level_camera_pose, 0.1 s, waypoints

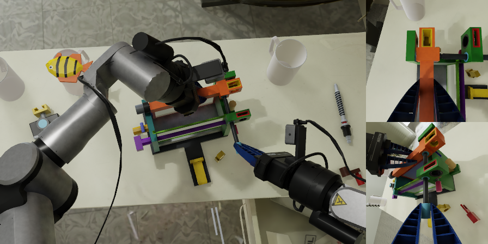R 133 992 227, -67 50 55, 68 71 18, 15. L 41 992 359, 48 87 14, 28 0 -96, 22. Camera 1125, 0 96 28, 100 0 0
R533748307433550555568571518015 L510748340548587514528500404022

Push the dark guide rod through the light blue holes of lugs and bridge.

R533748307434550556568571518000 L510748339548587513527499404007
